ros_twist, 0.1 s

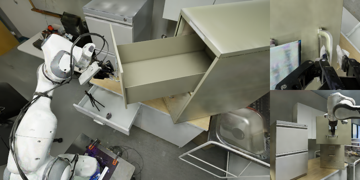R 473 3 536, 44 -48 -76, -51 56 -65, 19. Camera 102 -346 1116, 49 28 -82, 50 -87 0

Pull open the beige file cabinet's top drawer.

twist: {linear: {x: -0.028, y: 0.074, z: 0.077}, angular: {x: -0.02, y: 0.00, z: 0.03}}
gripper: {position: 0.029}
